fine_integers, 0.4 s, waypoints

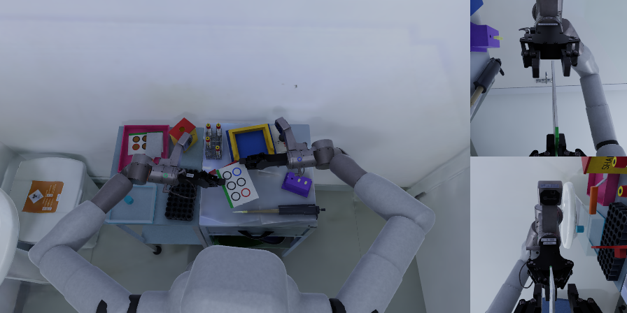R 428 -19 175, -13 99 -1, 0 -1 -100, 29. L 364 41 176, -13 -99 1, 0 1 100, 3. Camera 30 -1 1134, 40 1 -92, 2 -100 0
42825,-1888,17477,-15751,-1023,959,2873,36391,4124,17602,15568,-1006,-1049,293

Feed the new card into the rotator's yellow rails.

42586,-1382,17492,-15752,-1094,1025,0,36404,4274,17483,15689,-1028,-1047,0
